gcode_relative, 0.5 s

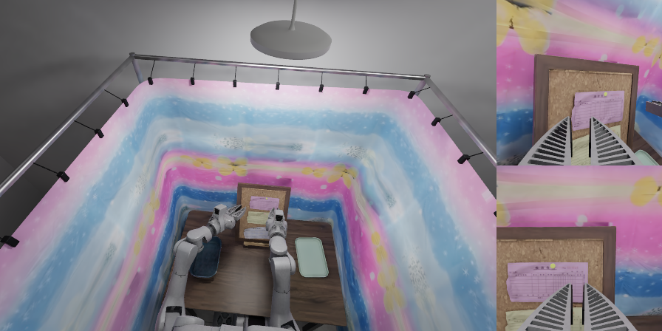R 615 -54 377, 88 -2 -47, -2 -100 1, 14. L 616 129 365, 76 -53 -36, -46 -84 28, 25. Camera -47 70 1460, 66 4 -75, 9 -100 3

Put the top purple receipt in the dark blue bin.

T1 G91 G1 X30.6 Y32.4 Z-6.6 A-0.1 B1.2 C0.1 S15.2
T2 G91 G1 X31.6 Y-18.8 Z-4.6 A0.1 B0.2 C-4.3 S25.5
